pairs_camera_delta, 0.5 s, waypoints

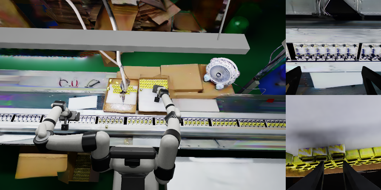R 136 -62 1473, 2 -19 98, -98 -17 -1, 28. L -521 182 1223, -3 48 88, -100 -3 -2, 89. Camera 1288, 2 -48 -88

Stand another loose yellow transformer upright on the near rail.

R: position x=+2 y=+27 z=-13 rotation rx=-3.2 ry=-0.7 rz=+0.0 grip=+1 | L: position x=+0 y=+0 z=+0 rotation rx=-0.1 ry=+0.1 rz=+0.0
